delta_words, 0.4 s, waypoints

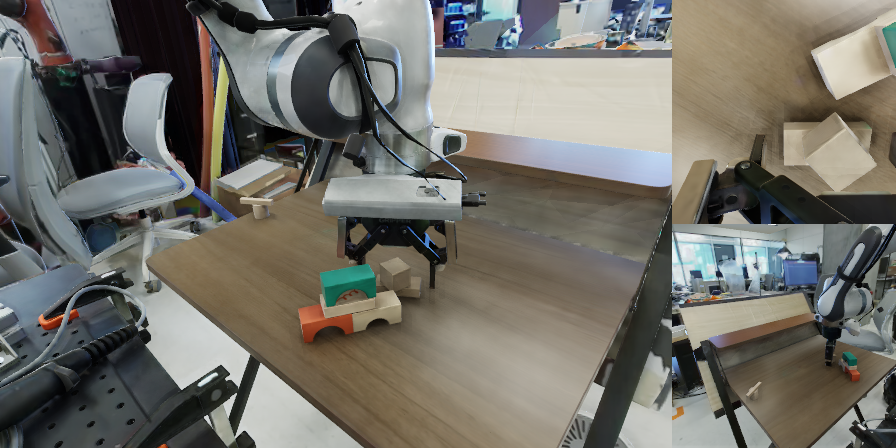R 55 321 444, 0 100 0, -97 0 25, 89. Camera 334, -4 45 89, 100 9 0

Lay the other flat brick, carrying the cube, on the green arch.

R right 2 up 1 away 1 tipaway 0 close 4
